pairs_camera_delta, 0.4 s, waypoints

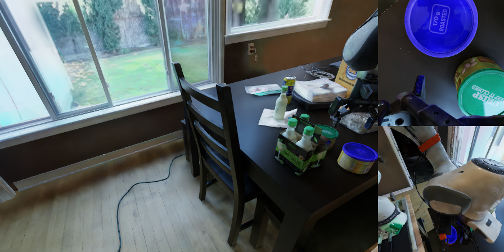R 533 5 606, 7 82 56, -97 -7 22, 88. Camera 494, -8 -84 -54

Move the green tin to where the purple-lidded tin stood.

position x=-20 y=-40 z=+76 rotation rx=-1.9 ry=-2.2 rz=-2.1 grip=+1
